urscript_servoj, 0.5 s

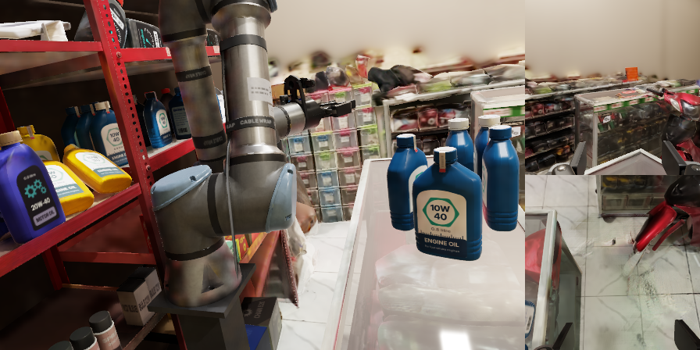R joints -73 -54 -112 -77 81 15, 376 -456 408, 46 -2 -89, -1 -100 2, 87. L joints -78 -115 -149 84 42 1, 462 148 263, 81 -59 0, -59 -81 -2, 68. Camera -551 8 391, 89 36 -28, 32 -93 -16
servoj([-1.2704, -0.9412, -1.9617, -1.3523, 1.4134, 0.2632]) # right
rq_move(1) # right
servoj([-1.3575, -2.0000, -2.5966, 1.4577, 0.7306, 0.0095]) # left
rq_move(58) # left

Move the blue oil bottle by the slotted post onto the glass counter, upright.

rq_move(0) # right
servoj([-1.2445, -1.8967, -2.5536, 1.3265, 1.2612, 0.0073]) # left
